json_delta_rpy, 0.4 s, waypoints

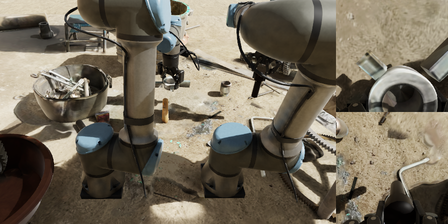R 358 -405 232, 0 0 -100, -50 -87 0, 40. L 482 -35 110, 0 -1 -100, -65 -76 1, 74. Camera -561 1 764, 79 -2 -62, -1 -100 1

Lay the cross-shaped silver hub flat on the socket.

{"right": {"position": {"x": -0.1, "y": 0.0, "z": -0.2}, "grip": 0.21}, "left": {"position": {"x": 29.4, "y": -148.3, "z": 28.4}, "rotation": {"roll": 0.1, "pitch": 0.1, "yaw": 5.5}, "grip": 0.62}}
